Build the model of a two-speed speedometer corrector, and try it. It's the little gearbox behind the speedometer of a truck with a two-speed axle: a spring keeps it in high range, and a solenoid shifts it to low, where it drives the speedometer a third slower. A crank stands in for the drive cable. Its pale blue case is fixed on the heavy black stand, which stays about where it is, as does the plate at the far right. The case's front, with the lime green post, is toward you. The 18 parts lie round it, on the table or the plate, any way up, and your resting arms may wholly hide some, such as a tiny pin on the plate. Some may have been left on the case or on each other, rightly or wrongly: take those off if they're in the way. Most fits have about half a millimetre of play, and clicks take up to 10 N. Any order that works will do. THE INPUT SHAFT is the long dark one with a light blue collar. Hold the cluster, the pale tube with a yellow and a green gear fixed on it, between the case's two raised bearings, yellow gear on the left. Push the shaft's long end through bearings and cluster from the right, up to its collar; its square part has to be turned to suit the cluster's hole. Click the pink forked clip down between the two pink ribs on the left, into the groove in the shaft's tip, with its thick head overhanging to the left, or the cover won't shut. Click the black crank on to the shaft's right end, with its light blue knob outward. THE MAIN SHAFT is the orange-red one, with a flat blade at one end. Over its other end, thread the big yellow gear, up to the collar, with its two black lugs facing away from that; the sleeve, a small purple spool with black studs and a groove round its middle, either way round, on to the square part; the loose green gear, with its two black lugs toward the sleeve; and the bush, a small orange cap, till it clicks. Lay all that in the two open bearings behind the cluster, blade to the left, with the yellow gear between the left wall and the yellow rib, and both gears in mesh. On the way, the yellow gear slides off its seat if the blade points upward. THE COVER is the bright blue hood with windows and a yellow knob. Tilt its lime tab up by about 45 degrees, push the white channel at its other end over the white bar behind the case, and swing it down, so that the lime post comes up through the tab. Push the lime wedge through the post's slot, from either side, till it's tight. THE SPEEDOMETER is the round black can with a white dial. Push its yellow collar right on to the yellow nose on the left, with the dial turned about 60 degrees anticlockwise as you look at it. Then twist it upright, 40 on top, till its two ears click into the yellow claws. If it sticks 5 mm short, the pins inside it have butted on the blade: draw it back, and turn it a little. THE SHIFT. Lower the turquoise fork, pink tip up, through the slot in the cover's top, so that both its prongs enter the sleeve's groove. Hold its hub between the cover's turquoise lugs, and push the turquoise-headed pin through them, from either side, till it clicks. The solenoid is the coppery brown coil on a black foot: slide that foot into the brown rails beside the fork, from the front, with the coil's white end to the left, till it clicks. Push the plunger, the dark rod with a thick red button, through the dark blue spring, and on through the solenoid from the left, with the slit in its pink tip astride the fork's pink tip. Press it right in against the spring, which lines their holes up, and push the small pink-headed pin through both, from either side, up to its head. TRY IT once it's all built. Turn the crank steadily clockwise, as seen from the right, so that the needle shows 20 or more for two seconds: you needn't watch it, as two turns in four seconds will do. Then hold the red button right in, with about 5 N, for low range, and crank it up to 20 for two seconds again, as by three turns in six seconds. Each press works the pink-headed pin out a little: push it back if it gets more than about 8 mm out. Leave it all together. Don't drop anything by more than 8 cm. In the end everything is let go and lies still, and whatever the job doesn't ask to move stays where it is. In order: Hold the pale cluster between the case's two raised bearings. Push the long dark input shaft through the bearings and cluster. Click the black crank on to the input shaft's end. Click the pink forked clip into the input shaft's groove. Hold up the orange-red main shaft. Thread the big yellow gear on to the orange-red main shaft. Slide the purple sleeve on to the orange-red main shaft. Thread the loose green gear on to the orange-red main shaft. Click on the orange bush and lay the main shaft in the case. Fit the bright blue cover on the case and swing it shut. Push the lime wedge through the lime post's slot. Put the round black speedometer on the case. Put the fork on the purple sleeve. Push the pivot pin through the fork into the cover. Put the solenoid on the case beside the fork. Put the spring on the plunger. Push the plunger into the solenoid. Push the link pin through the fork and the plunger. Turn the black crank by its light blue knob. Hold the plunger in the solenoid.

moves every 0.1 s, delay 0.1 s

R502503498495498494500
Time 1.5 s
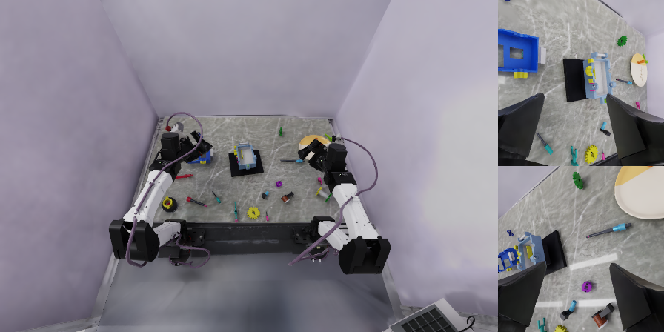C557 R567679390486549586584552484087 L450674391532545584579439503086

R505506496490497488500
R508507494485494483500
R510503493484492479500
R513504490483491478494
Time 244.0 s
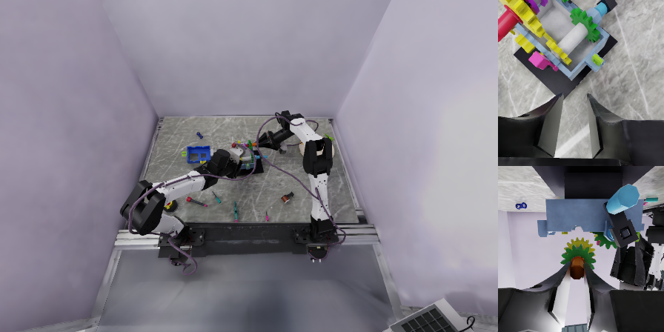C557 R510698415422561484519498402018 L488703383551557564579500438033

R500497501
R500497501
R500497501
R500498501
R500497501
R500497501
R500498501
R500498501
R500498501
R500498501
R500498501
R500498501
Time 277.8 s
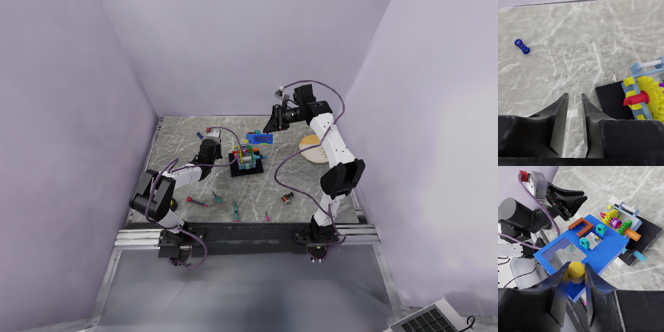C557 R513656402419556520556560558020 L461698412510535593599499490019

R473528529505502491490 L504505498501504501500
R476523528505503492490 L503506497500504501500
R482519526505503494490 L502508496499504501500
R485519523504503494490 L502508496499503501500
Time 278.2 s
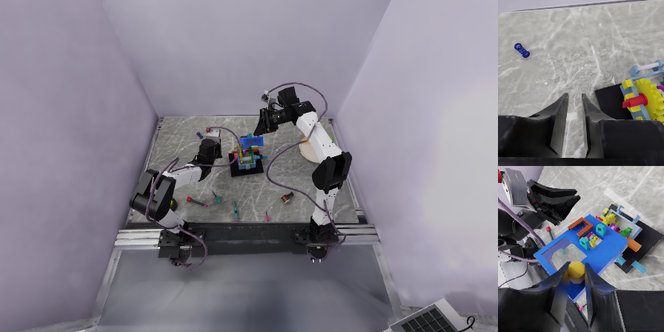C557 R504664406423561518558556559020 L462697412512534593599499487019

R487517521504503495490 L501505498
R488515520504503495490 L501502500
R491514518503503496490
R494514518503503496490
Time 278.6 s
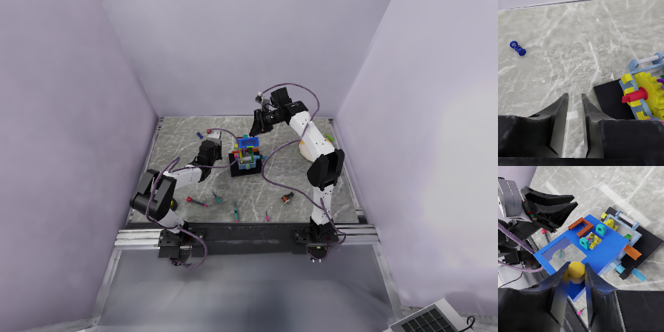C557 R499667408425563518559554560020 L462699412514535593599500485019

R497514518503503497490
R498512517503503497490
R499512517503503497490
R499512518504503497490
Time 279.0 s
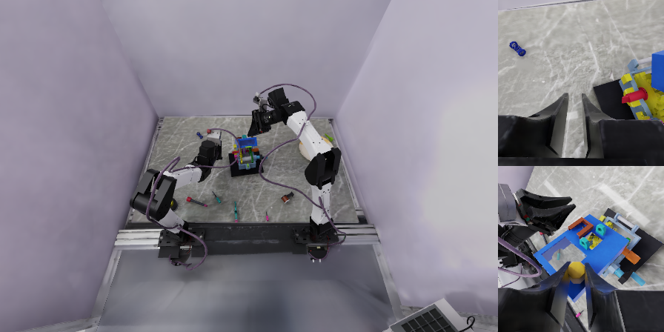C557 R499669409425564518560554559020 L462699412514535593599500485019

R500513518503503497490
R500512516503503497490
R500512516503503497490
R501512514503503497490
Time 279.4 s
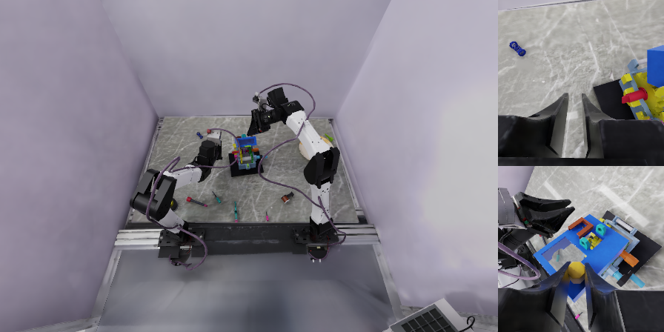C557 R498669410425563518560554559020 L462699412514535593599500485019

R501512513503503497490
R502512513503503497490
R501512513503503497490
R501511512502503497490
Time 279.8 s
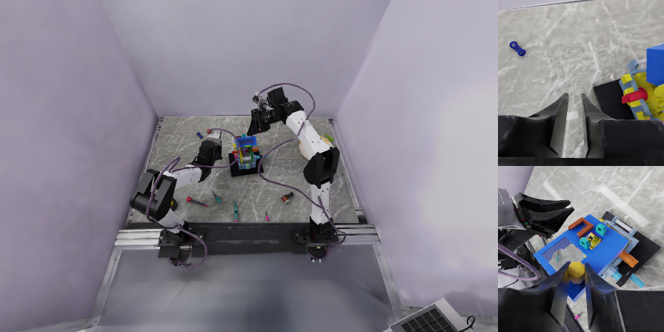C557 R498670412426564520561552559020 L462699412514535593599500485019

R501510510502502498490
R501507505
R501501502
R500497499
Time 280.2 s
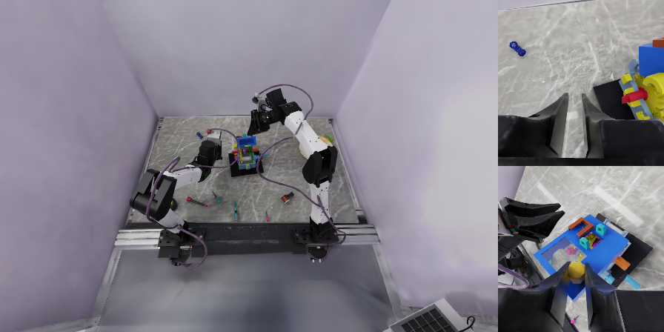C557 R499673414428566522564551558020 L462699412514535593599500485019

R500495499
R500495498
R500496497
R500496497
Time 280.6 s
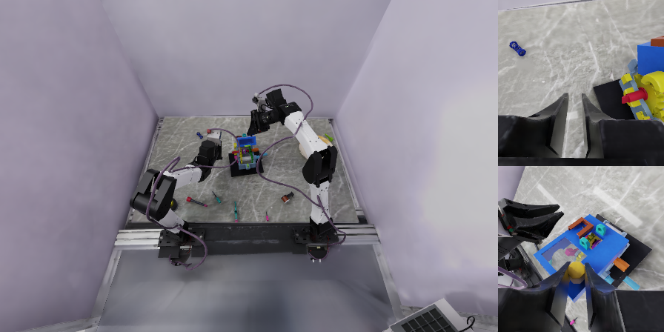C557 R498674414428566522563550559020 L462699412514535593599500485019

R500496497
R500494498
R500494498
R500494498
R500494498
R499494497
R499494497
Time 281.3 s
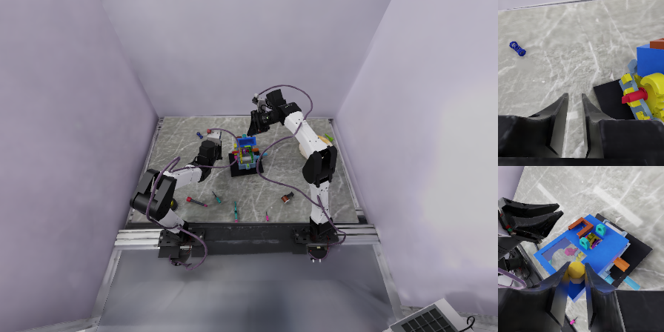C557 R498674414428566521563551558020 L462699412514535593599500485019

R500495498
R501495499
R501495499
R500497499
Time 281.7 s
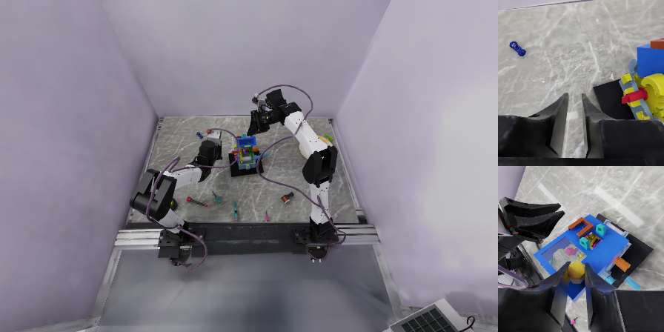C557 R498673414427565521563551559020 L462699412514535593599500485019

R500498499
hold
hold
hold
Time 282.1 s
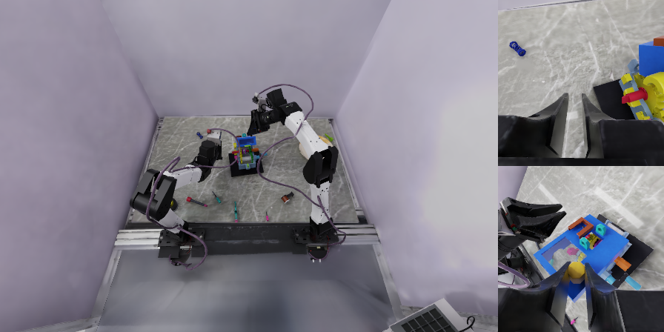C557 R498672414427565522562551560020 L462699412514535593599500485019

hold
R500502502
R500504503
R499505504
R499507505
R498508506
R498509508
R497510509500501500490
R497512510
R496512509
R496512509
R497513507
R498513507
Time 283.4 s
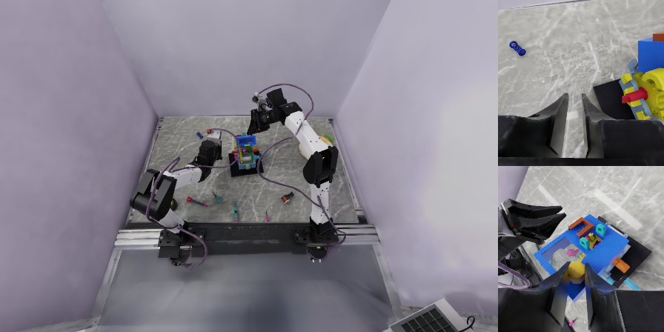C557 R498672414426564522562550560020 L462699412514535593599500485019

R498513507
R497513507
R497513506
R498514506
R499513505
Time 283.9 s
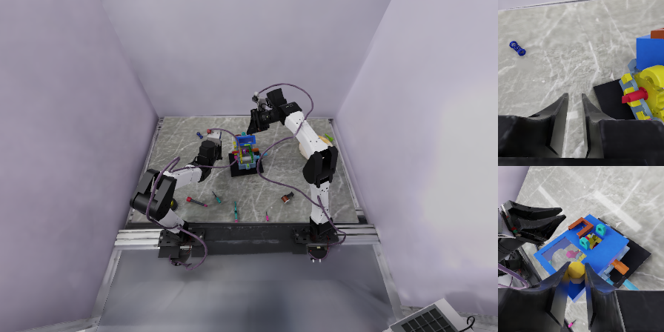C557 R498673415426564523562550561020 L462699412514535593599500485019

R500509503
R500503500
hold
hold
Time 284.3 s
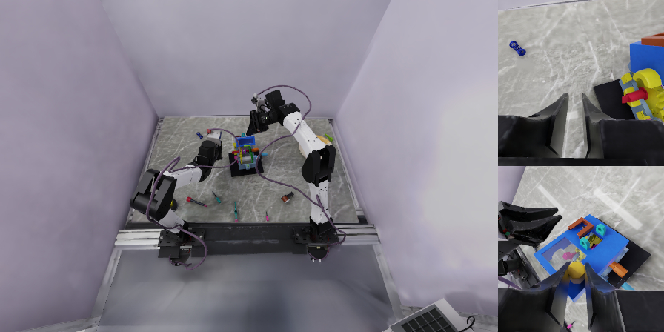C557 R497675416427564522562551560020 L462699412514535593599500485019

R502500500
R503501501
R503501501
R502501500
R502501500
R502501500
R502501500
R502501500
R502501500
R502501500
hold
R502501500
R502501499
R502501499
R502501499
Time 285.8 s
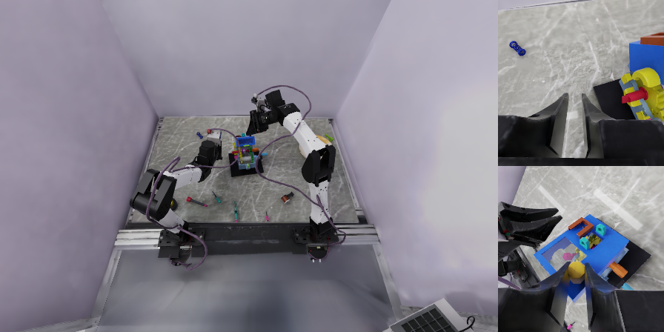C557 R497675416426564522562551560020 L462699412514535593599500485019

R502501499
R502500499
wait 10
R502500499
R503500499
R502500498
R502500498
R502500498
R502500498
R502500498
R500498499
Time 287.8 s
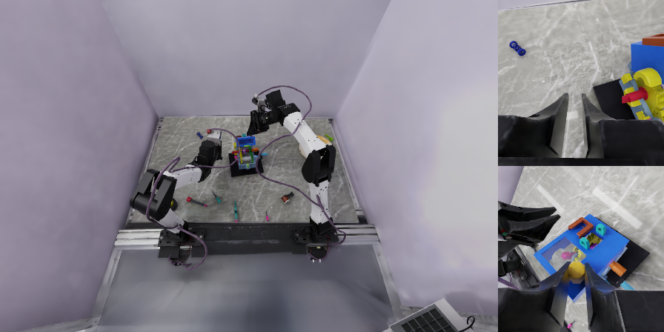C557 R498676416427565522563551559020 L462699412514535593599500485019

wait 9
R499499500500501500490
R499500501
R498501502
R498502503
R498503504
R497504504
R497507506
R497509508
R497509508
R497509508
R497509508
R497509508
R497508508
R497508508
R497508508
R497508507
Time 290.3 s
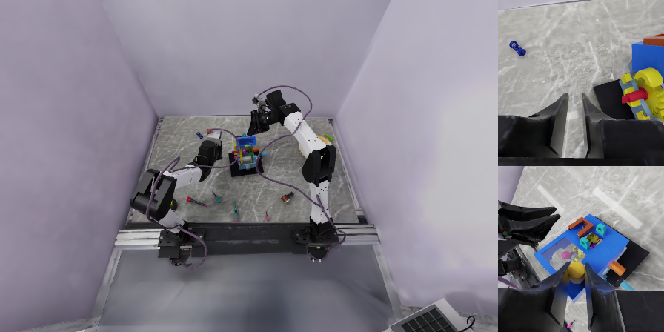C557 R498676417427565522563551559020 L462699412514535593599500485019

R497507506
R500500500
R500500500500500500490
hold
